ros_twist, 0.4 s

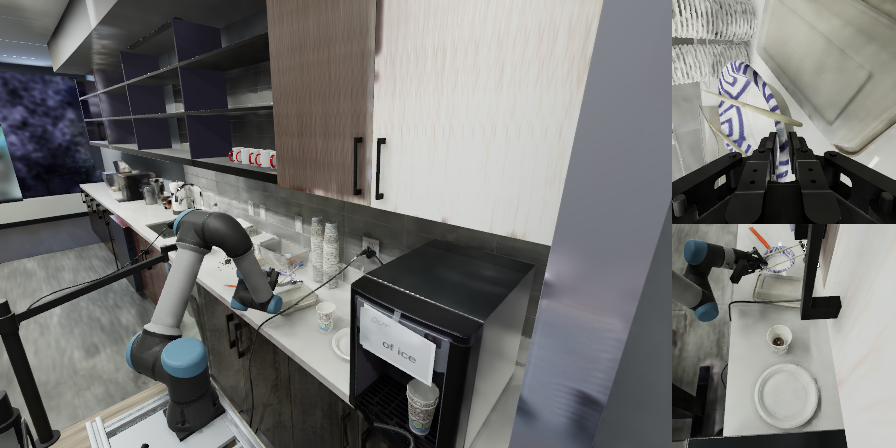R 569 367 140, 73 35 -59, -56 -19 -80, 12. Camera -248 -848 890, 69 66 -29, 69 -72 0

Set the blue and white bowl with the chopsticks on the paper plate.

twist: {linear: {x: -0.001, y: -0.060, z: 0.012}, angular: {x: 0.00, y: 0.00, z: -0.07}}
gripper: {position: 0.012}
